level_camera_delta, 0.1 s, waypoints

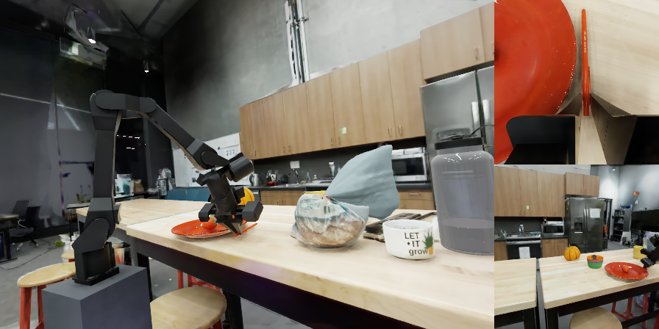R -46 171 711, 21 88 43, 89 0 -45, 8. Camera 191, 0 -3 100, 99 11 0

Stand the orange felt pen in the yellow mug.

R534451504491484482492
